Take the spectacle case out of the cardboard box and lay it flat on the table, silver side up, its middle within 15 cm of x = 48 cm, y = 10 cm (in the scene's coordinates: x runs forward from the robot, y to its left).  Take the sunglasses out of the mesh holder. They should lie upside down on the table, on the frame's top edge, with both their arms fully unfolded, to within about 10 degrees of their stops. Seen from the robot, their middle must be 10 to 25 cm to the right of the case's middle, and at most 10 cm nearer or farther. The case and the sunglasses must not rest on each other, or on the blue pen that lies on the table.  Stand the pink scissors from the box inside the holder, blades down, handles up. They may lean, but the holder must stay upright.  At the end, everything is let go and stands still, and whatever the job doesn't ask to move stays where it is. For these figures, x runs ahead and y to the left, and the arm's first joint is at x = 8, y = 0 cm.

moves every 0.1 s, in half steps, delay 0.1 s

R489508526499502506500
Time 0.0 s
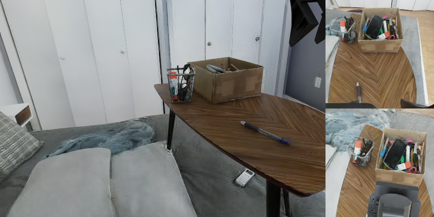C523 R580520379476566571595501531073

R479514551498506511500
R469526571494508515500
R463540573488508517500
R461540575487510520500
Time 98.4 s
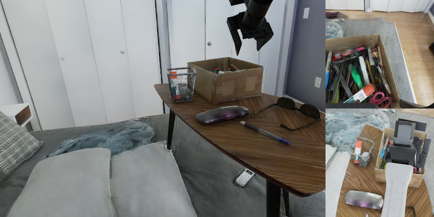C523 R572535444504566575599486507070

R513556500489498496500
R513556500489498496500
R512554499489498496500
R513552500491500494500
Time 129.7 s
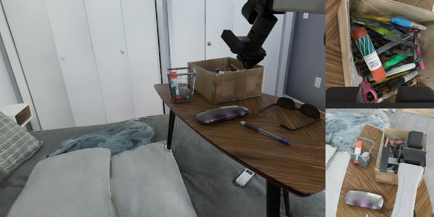C523 R575551447474587543472451583013

R497518500
R502522499
R503524500
R506524501
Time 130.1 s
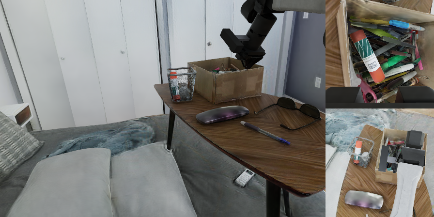C523 R574551447474586543474451583013

R504524499
R504524499
R504524499
R506524498
R506524498
R504522499
R504514499
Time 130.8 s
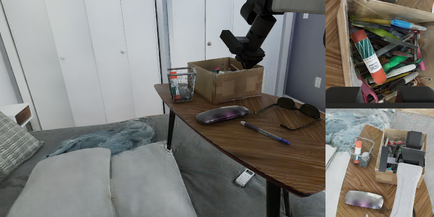C523 R574552447474587542474451583013

R503510500
R503510500
R503510500
R503510500
R501510502
R501510502
R501510502
R501506502
hold
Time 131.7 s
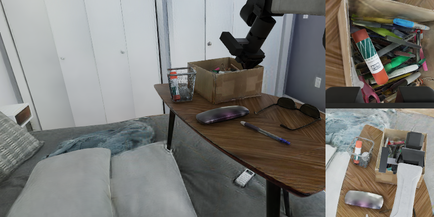C523 R574553447475587542474452584013

hold
hold
hold
hold
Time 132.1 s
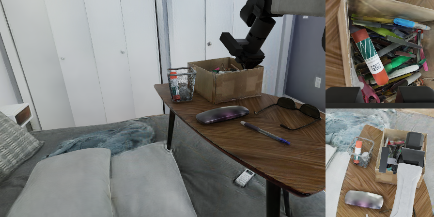C523 R574553447475587542474452584013

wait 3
R500500500
R503502500
hold
R502504499
R500504500
R502506499
R502506499
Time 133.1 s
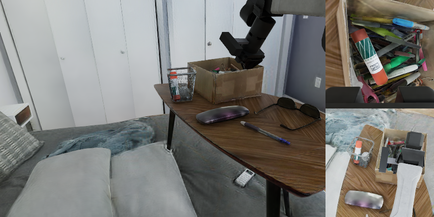C523 R574553447474587542474452584013

R502506499
R500508497
R500508500
R500508497
R500504497
